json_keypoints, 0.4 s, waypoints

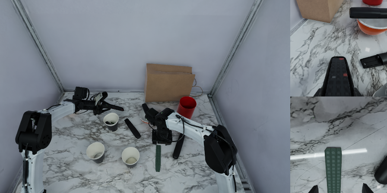R 293 -137 71, -1 -4 -100, -7 -100 4, 49. L 522 183 104, 32 -81 -49, -93 -37 1, 35. Camera -88 -29 853, 68 -2 -73, -1 -100 2
{"right": {"points": [295.0, -133.0, 190.7, 295.8, -102.8, 69.5, 291.1, -171.9, 72.1]}, "left": {"points": [483.9, 280.3, 162.5, 496.6, 172.7, 104.0, 547.8, 193.3, 103.5]}}

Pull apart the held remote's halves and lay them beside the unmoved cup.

{"right": {"points": [289.0, -128.9, 206.1, 292.2, -94.9, 85.8, 286.5, -165.0, 86.4]}, "left": {"points": [474.1, 305.4, 75.2, 484.4, 195.4, 22.1, 532.6, 211.8, 21.7]}}
